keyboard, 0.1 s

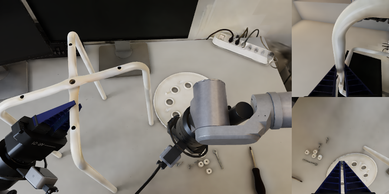R 104 667 183, -12 99 2, -74 -10 67, 8. L -148 399 181, 80 -34 49, 36 93 7, 18. Camera 838, 0 89 46, 100 0 0

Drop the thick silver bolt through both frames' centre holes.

R> a8 r17 w1 k2 e1 j3 x8 L> x18
